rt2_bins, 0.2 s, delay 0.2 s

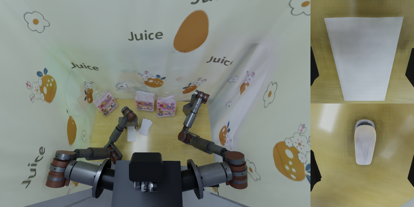R 457 -328 78, -12 -7 -99, 47 -88 1, 72. L 335 172 40, -15 -1 -99, 4 -100 1, 72. Camera 1 -24 1309, 40 0 -92, 1 -100 1

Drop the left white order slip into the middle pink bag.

0 128 128 128 128 128 128 0 129 127 125 130 128 128 0
